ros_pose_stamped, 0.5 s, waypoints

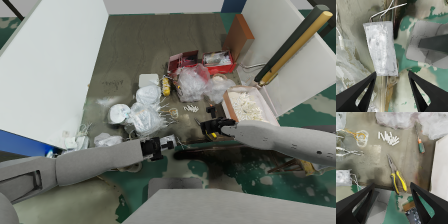R 451 -177 130, 41 11 -90, 25 -97 0, 85. L 328 123 59, 15 -14 -98, -97 -19 -13, 75. Base. Head 0 63. Camera 160 58 880, 45 0 -89, -1 -100 -1
right_pose: {position: {x: 0.4514, y: -0.1769, z: 0.1302}, orientation: {x: -0.968, y: -0.125, z: -0.216, w: 0.027}}
right_gripper: {position: 0.0845}
left_pose: {position: {x: 0.3283, y: 0.1230, z: 0.0590}, orientation: {x: 0.763, y: -0.638, z: 0.103, w: 0.003}}
left_gripper: {position: 0.0754}
base: {forward: 0.0000, left: 0.0000, turn_left: 0.000}
head: {pan: 0.000, tilt: 1.094}

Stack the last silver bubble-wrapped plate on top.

right_pose: {position: {x: 0.4514, y: -0.1772, z: 0.1302}, orientation: {x: -0.968, y: -0.125, z: -0.217, w: 0.026}}
right_gripper: {position: 0.0850}
left_pose: {position: {x: 0.3885, y: 0.0729, z: 0.0701}, orientation: {x: 0.781, y: -0.618, z: 0.077, w: 0.045}}
left_gripper: {position: 0.0757}
